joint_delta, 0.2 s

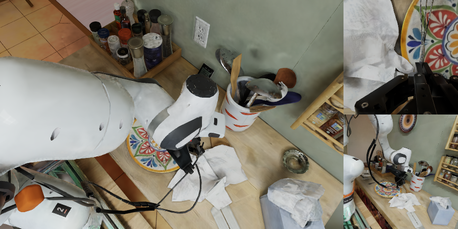R joints 30 -11 -45 -153 -13 143 2, 390 -94 88, -4 0 -100, 13 99 -1, 6. Camera 157 -259 824, 34 35 -87, 73 -69 1

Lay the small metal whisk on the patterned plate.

R531533504474543560503494
